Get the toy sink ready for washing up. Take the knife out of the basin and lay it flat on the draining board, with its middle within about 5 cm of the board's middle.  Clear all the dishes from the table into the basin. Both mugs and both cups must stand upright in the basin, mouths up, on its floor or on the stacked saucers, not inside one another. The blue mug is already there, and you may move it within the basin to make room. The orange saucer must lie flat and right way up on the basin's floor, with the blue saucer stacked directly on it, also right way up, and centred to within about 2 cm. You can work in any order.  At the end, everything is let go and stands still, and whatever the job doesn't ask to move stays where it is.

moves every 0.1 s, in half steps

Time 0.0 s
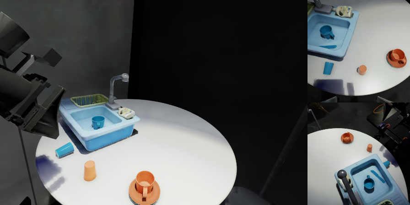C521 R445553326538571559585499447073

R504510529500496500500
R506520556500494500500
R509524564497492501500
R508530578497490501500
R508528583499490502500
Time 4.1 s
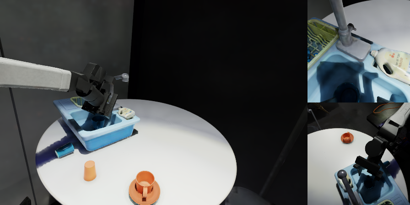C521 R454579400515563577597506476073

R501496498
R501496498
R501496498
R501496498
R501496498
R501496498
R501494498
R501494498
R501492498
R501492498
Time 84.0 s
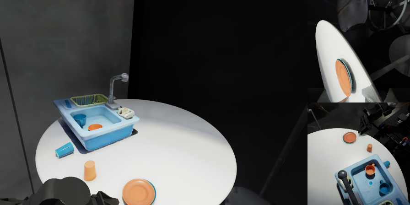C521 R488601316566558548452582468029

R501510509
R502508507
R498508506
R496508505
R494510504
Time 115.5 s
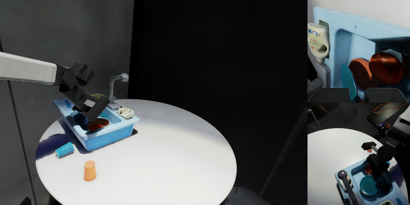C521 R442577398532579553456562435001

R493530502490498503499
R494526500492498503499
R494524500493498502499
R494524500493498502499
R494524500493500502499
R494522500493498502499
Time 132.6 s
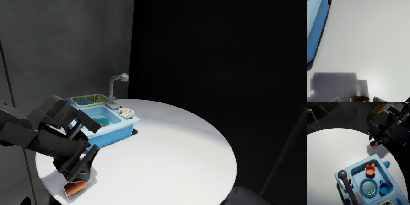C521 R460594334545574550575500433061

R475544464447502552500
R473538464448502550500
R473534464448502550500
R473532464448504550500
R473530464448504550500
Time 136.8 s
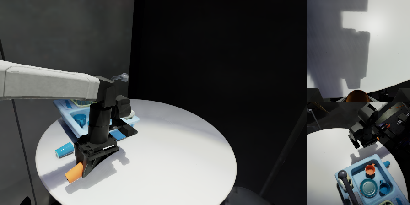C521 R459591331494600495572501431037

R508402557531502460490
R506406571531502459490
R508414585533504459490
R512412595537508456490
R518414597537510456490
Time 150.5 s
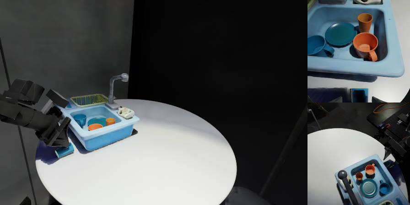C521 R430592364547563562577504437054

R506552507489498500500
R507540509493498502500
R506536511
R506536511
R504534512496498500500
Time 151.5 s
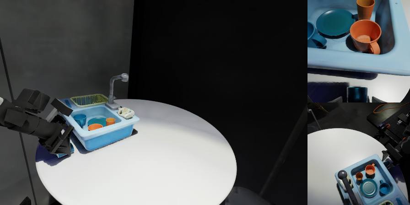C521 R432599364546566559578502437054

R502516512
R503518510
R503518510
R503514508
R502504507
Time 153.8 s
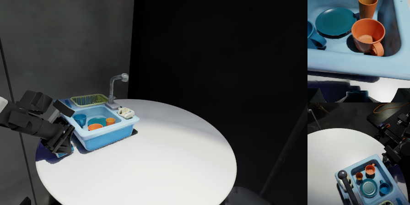C521 R432601366546567559578501437036

R521452478506500500464
R542428454507502503464
R556424434507504503490
R558434424506504502490
R546462421501502503490
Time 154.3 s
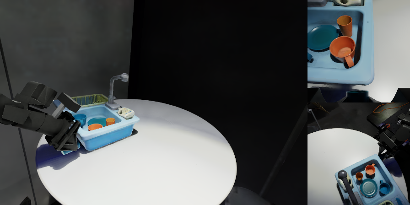C521 R441591359548564560575506434036

R520490439494498504490
R519506436492498503490
R524510434492500503490
R533510421492502503490
R530500441
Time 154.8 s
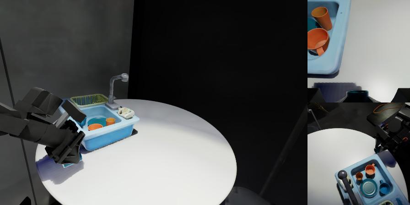C521 R449592346547568556573505432036

R526508446498504499490
R519518447496504499490
R518528443
R519516458499504497490
R517510472501502496490
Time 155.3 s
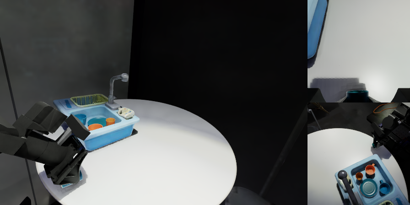C521 R455599333549573548569502428036

R511506487504500495490
R508506490504500495490
R503508493
R502508494501500498490
R499506497
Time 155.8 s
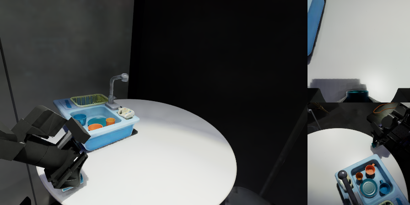C521 R456600332549572549569501428036

R499506497
R499506497
R499506497
R499506497501500498525
R499506497501500498525
R499506497500500500524
R499504497500500500505
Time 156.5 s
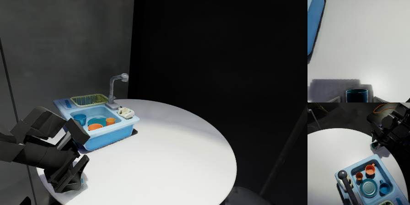C521 R456600332549572549569501428061

hold
hold
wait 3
R501500498497500503500
R501498498493500506500
R501496498483500517500
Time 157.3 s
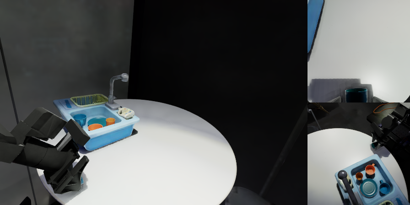C521 R455601331548574547569501428060

R501490503475500525500
R501486503470500531500
R492490493465500535500
R482504480457500543500
R474512473454500546500
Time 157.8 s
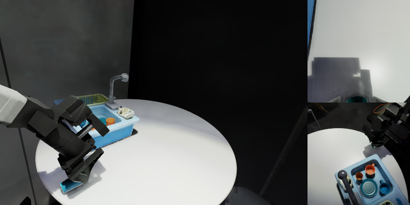C521 R459599335536587535569500428060

R471512469453500548500
R470508467453500548500
R472504467453500548500
R474500468453500548500
R472498467454500546500
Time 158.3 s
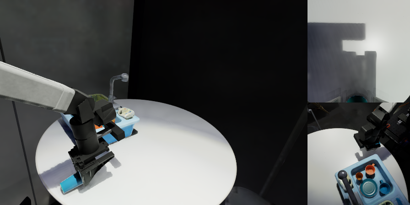C521 R458601335512599511569500427060

R470498467456498547500
R468498466457498543500
R470498467461498540500
R473494470468500533500
R476490473475500527500
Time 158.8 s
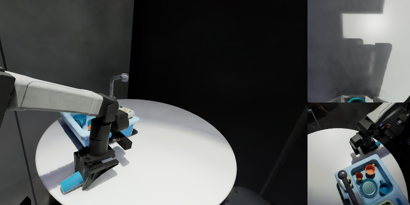C521 R457604333491599490569499428060

R481486477485500518500
R483486483489500511500
R487488489493500506500
R493490495
R496492499
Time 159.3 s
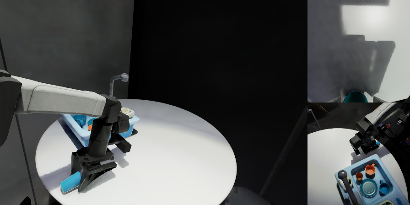C521 R455603331485598485569499428060

R498494499
hold
hold
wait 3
R499500504502500501500
R497498503
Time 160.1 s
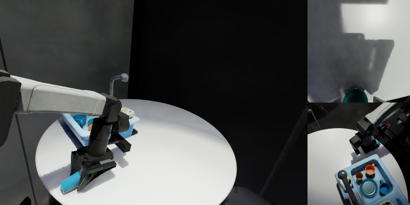C521 R455602330485598484569499428060

R497498503504500501460
R497498503502500501460
R499498502502500501460
R499498502503500499463
R499498502503500499463
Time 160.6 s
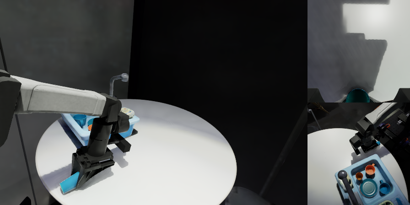C521 R454602331484598485569501428038

R500498500503498499463
R501492503
R501486503503500497490
R504468506509500493490
R507450509513500490490
R507420516520500482490
R506392522527498476490
R503366536534498468490
R501354546536498463490
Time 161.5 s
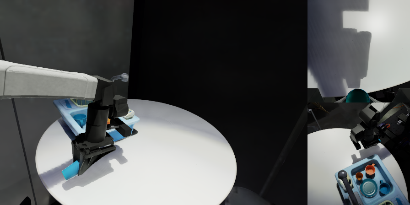C521 R455589334493600497570503429038

R497362563538498459490
R498372577538498457490
R503390591538500457490
R508402600538502457490
R512422601538506459490
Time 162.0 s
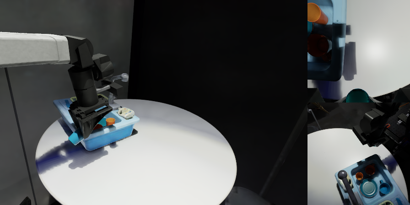C521 R454569351516596521574502433038

R512442599536506463490
R512462589530508469490
R514472591529508470490
R517480599531508469490
R515492603531508471490
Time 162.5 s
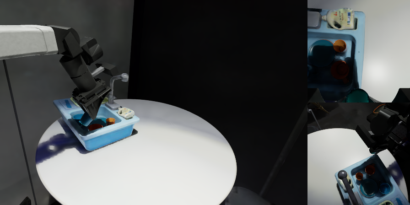C521 R454563368533586538574502433038

R512508606529508470490
R510518605528508472490
R509524596527508474490
R508528595527510474490
R507530597530510473490
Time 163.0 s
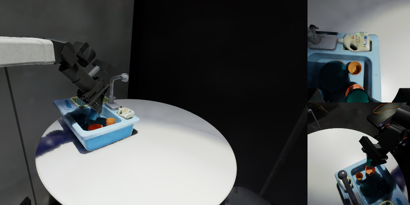C521 R454566385545574550574501433038

R506522582527510476490
R501526580529510475490
R499528579532510474490
R504520562528510479490
R498516559528510479490
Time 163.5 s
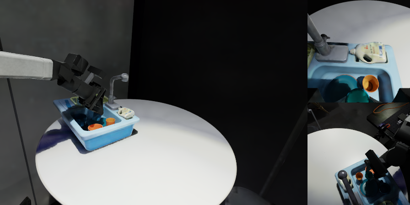C521 R452573398554560559573500432038

R500510556530510479490
R500512549527510481490
R495520541523508481490
R495520535519508484490
R496520526517506485490
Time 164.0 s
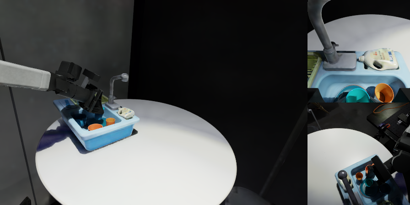C521 R451576405561547564572503430038

R498516523514506486490
R500512517511506487490
R499514513508506490490
R499520508503504493490
R499526504500504494490
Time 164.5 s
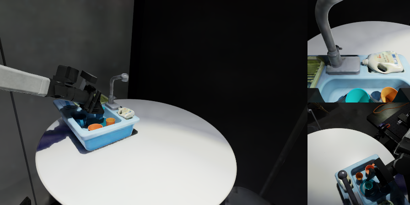C521 R450577408564539566571504429038

R497530501
R496528499
R496524499
R496518499
R496518499
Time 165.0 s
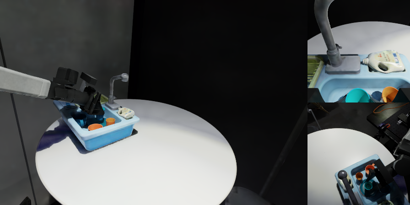C521 R450578409565538566570503429038

R497518497
R497518497
R497518497
R498514499
R500506500
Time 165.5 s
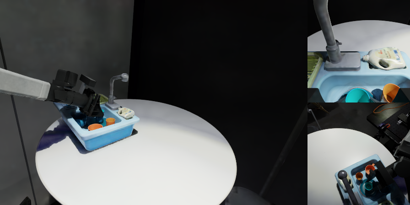C521 R450581408565539565570502429038

hold
R502494501
R500494500
R500494500
R500494500
R500494500
R500494500
R500496500
R500496500
R500496500
R500494500
R500496500
R500496500
R500496500
hold
R500496500
R500498500
R500500500
R499506497
R500510496499500502490
R500510496
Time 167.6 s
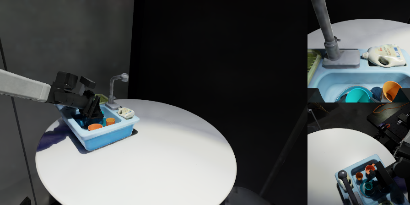C521 R450583408566539564570501428038

R500504500
hold
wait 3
R500500500500500500517
R500500500500500500517
R500500500500500500517
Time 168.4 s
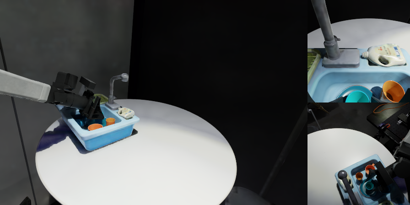C521 R450583408566539564570501428054

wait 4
R500492500
R499486497502500501500
R500464496506500500500
R498444493509500499500
R497418490514500497500
R497394490520500497500
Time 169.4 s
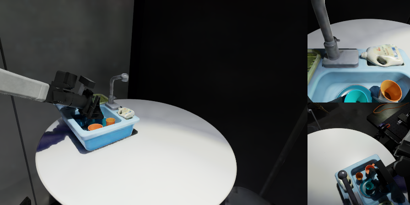C521 R450581406566539565570501428055

R497380490523500496500
R495380490523500496500
R487388480520500497500
R478398470518500498500
R464404456516500498500
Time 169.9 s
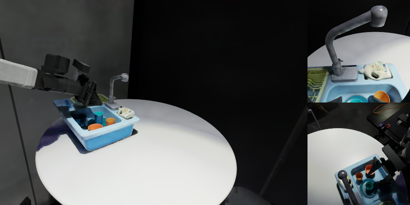C521 R449564404566531568570508429055

R452404447518500498500
R451408449518500498500
R458412453518502498500
R475430466513504499500
R487452473509504499500
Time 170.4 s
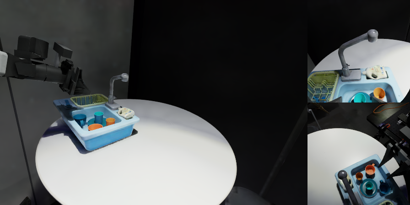C521 R440548395565524572571513431055

R496474483504504500500
R498488488
R497490490
R497488492
R497490492
R497488492
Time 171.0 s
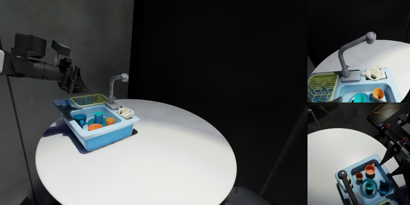C521 R440547394566523572571513431055

R497490492
R498490493
R500492496
hold
hold
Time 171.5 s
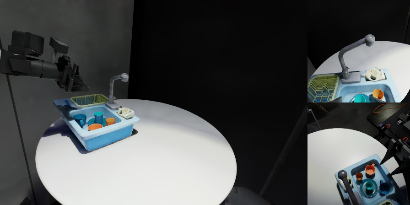C521 R439545393567522571570514430055

R500506500
R500504500
hold
hold
hold
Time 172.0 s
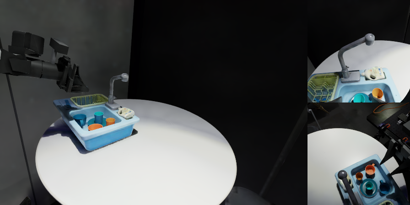C521 R439546393566523571570514430055

hold
hold
hold
hold
hold
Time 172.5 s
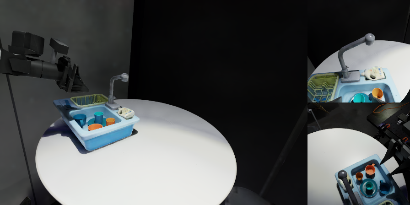C521 R439546393566523571570514430055

hold
hold
hold
hold
hold
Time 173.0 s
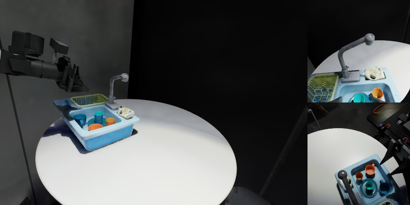C521 R439546393566523571570514430055

done
